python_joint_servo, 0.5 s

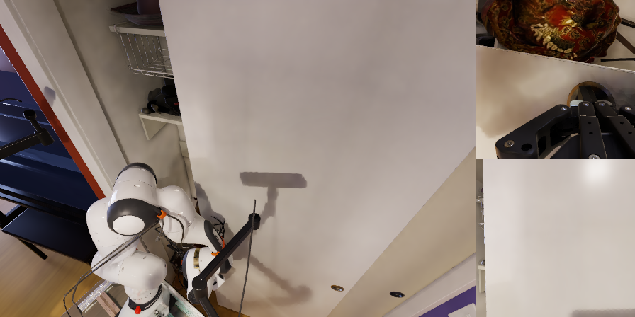R joints 21 7 -63 -170 101 122 -81, 308 -83 -508, 68 42 -60, 50 33 80, 0. Camera -68 -495 575, 62 42 -66, 57 -82 0
arm.servo_j([0.364, 0.115, -1.103, -2.973, 1.766, 2.134, -1.405])
arm.gripper.move(0.000)

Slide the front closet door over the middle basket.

arm.servo_j([0.368, 0.083, -1.115, -2.980, 1.731, 2.148, -1.399])
